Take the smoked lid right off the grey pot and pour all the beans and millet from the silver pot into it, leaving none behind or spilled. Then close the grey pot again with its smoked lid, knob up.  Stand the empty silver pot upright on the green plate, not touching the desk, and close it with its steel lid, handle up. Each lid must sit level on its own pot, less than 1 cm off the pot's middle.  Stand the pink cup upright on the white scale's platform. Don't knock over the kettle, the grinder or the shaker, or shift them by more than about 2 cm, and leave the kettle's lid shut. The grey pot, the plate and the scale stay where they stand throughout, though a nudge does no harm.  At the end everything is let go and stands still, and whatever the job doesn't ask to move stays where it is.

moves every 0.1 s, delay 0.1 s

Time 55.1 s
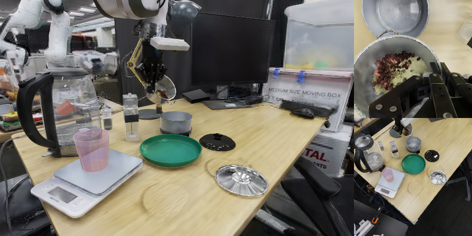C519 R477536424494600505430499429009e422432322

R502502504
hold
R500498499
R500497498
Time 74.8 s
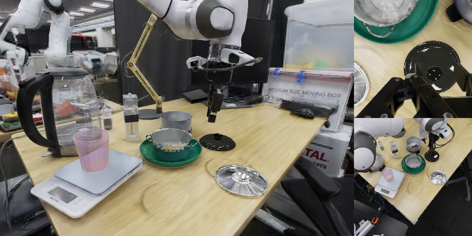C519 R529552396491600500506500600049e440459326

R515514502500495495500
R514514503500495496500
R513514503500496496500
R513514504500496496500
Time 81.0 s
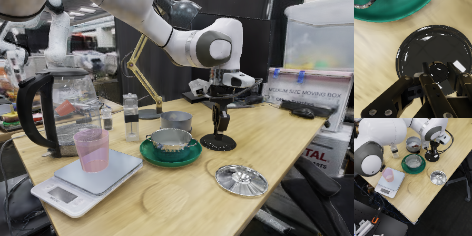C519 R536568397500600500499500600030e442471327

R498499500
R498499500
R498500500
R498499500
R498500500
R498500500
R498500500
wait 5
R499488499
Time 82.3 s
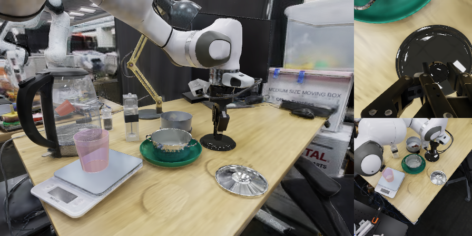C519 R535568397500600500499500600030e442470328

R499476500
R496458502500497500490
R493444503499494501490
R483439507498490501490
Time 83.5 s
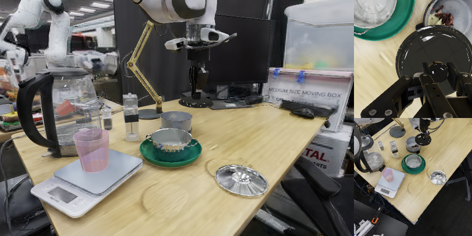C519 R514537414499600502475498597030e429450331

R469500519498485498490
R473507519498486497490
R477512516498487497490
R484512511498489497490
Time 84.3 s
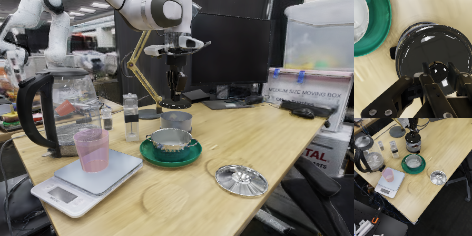C519 R499543423498600501461498592030e423449334

R507516502499495497490
R508514502499495497490
R507513502499496497490
R508512502499496497490
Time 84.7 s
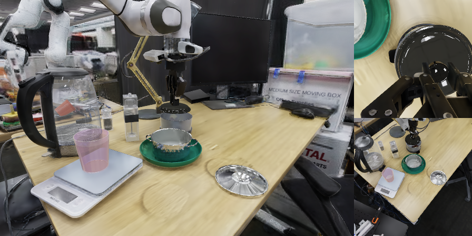C519 R498547423498600501460498592030e423450335

R508512502499496497490
R508511502499496498490
R507509502499496498490
R508506503499496498490
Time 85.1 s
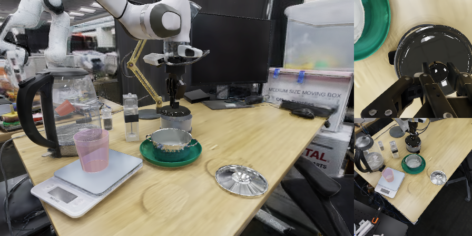C519 R498549423498600501460498592030e423451335

R508504503499496498490
R508503503499496497490
R508503503499496497490
R508503503499496497490
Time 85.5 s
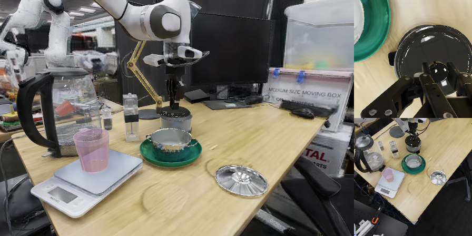C519 R498550423498600501460498592030e423451335

R507503503499496498490
R507502503
R506501503
R505500502
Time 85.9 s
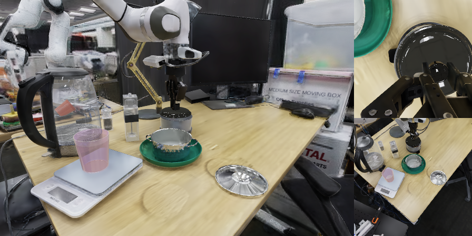C519 R499551423500600500457500590030e424452335

R502499501
hold
R498499499
R497499498
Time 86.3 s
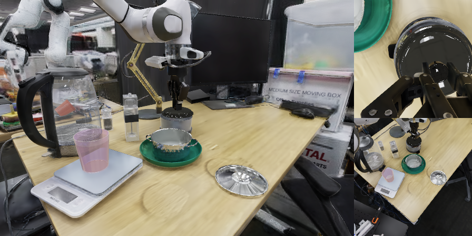C519 R501551424501600501457500590030e425454335

R498499498
R498500498
R499499499
hold
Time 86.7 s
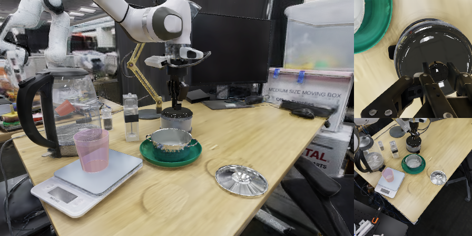C519 R501551424500600500457500590030e425454335

hold
R499502498
R498505497
R498506497
R498506497
R498506497
R498505498
R499504498
R499504499
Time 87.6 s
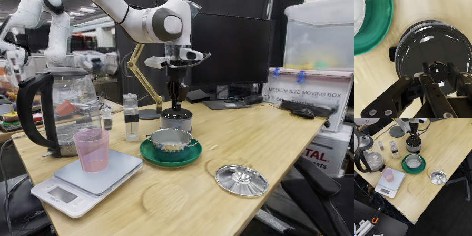C519 R500552423500600500457500590030e425454335

R499504499
R499503499
R499502500
R499500500501500500520
R499499500500500500520
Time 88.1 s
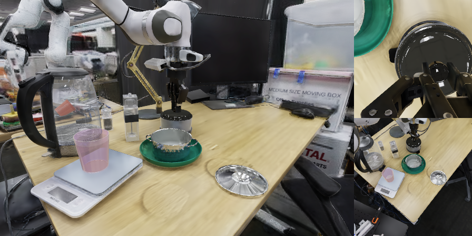C519 R500553423500600500457500590030e425454335

R499499499500500500519
R498498499500500500514
R499498499
R499498499
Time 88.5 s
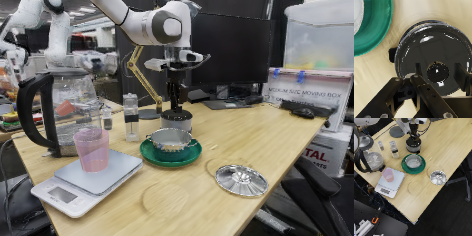C519 R500553423500600500457500590049e425454335

R499498499
R499498499
hold
hold
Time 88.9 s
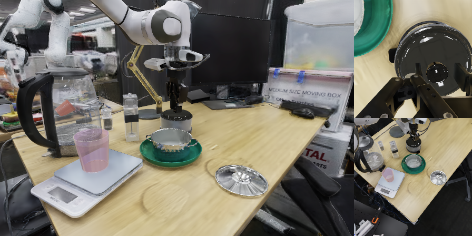C519 R500552423500600500457500590049e425453335

hold
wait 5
R501491500
R501482500
R505479493
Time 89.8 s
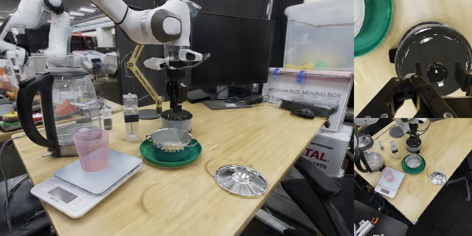C519 R500552423500600500457500590049e424452335

R507479485
R513487471499498501493
R517494461499496501493
R516499462499496501493
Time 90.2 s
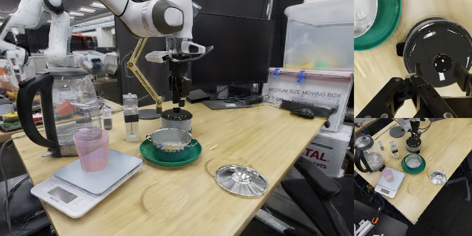C519 R503546419501600500456500590046e424449333

R518502460500494501494
R519504460501493501495
R520505458501492501495
R514503470501494501500
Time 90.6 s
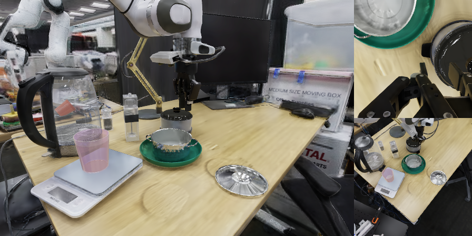C519 R509547407501600499450501587037e425443329

R514503470501494501494
R515504470501493500494
R518506465501492500494
R514504473501494500500
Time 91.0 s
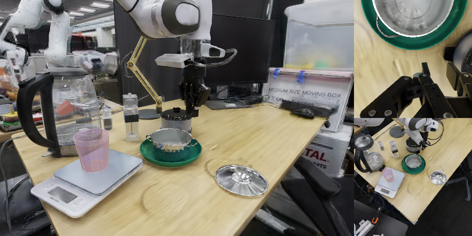C519 R514549397500600499444501583031e427440326

R515504471501494500500
R516504470501493500500
R519505465501491500500
R515504473501494501500
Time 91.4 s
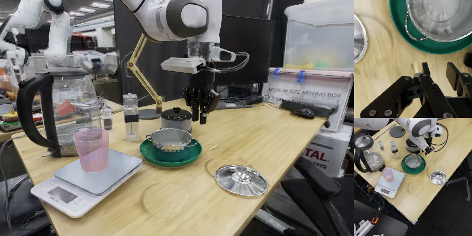C519 R519551386500600499438501578031e430438322

R516504472501494501500
R517504471502493500500
R520506466502491500500
R515504474501494500500
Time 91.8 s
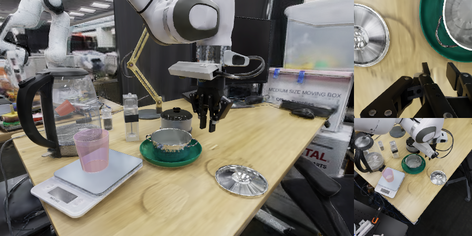C519 R524553377500600499433501574031e432437320

R516504473501494500500
R517504472501493500500
R520505467501491500500
R516504475501494500500
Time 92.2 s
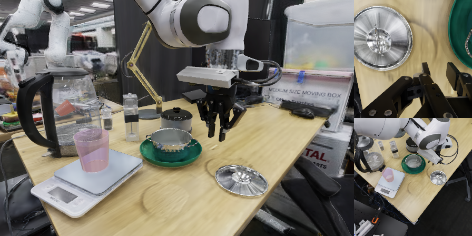C519 R529555367500600498428501569031e435437316

R517504473502494500500
R516503475502494500500
R516503475501494500500
R515503477501495500500
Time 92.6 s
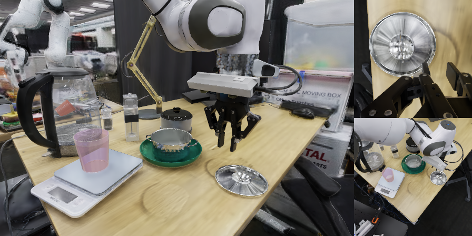C519 R533557358499600499424500564031e438437313

R512502485501497499500
R510502489
R509502492
R508501492
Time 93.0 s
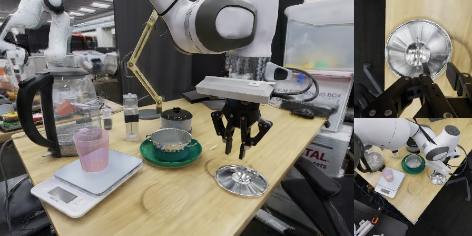C519 R536558351500600499422501562031e439437311

R509501492501499500500
R509501492
R509501492
R509502493
